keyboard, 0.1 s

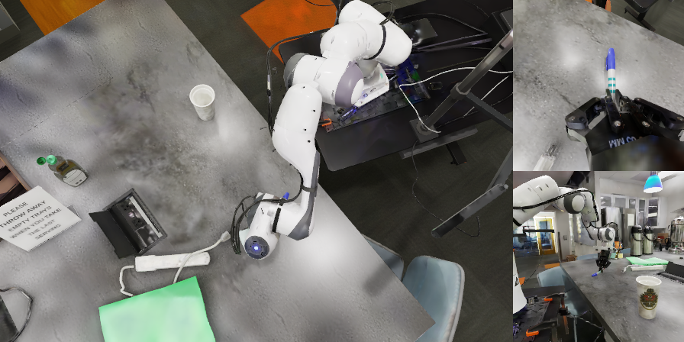R 80 1394 264, 21 89 41, 90 -1 -44, 16. Camera 1429, 1 95 30, 100 -1 0

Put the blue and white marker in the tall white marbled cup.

> a6 r21 w9 k3 q2 x16
